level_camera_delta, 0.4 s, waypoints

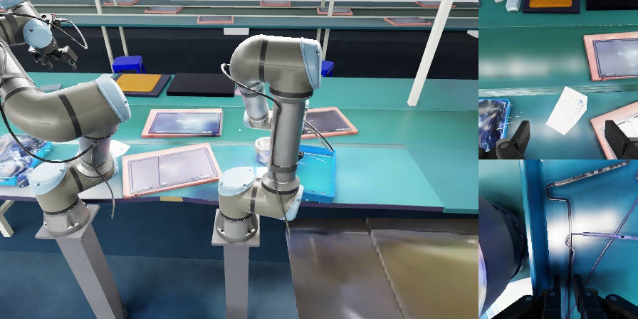R 202 862 1123, -7 100 2, 95 7 -30, 18. L -666 444 1187, 2 87 49, 100 0 -5, 87. Camera 881, 0 59 81, 100 0 0

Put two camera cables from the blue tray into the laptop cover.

R500502500500500500498
